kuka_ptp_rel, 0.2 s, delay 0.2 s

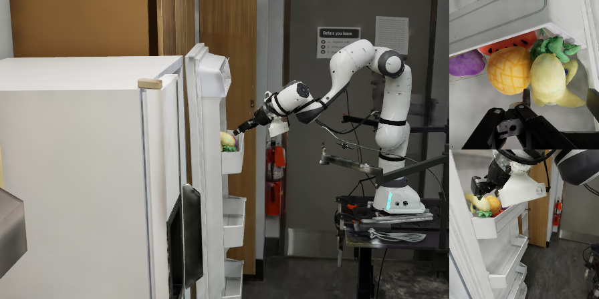R joints -22 -3 41 -123 -70 147 97, 650 150 501, 75 -31 -58, 40 92 3, 64. Camera 406 2932 1142, 11 -96 -25, -99 -11 0

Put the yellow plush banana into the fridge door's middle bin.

PTP_REL {A1 -0.22, A2 4.50, A3 -0.12, A4 2.28, A5 -4.94, A6 -0.94, A7 2.61}
GRIP(64.4)
